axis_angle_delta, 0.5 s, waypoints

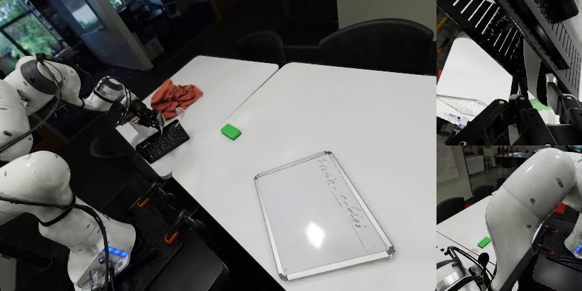R 434 411 132, 8 -65 -76, 85 45 -29, 30. Camera 222 -619 684, 30 71 -64, 66 -64 -40

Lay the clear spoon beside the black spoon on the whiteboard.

position: -0.1 -0.8 -0.3; rotation: 0.86 -0.39 0.32 0.8; gripper: 3.0
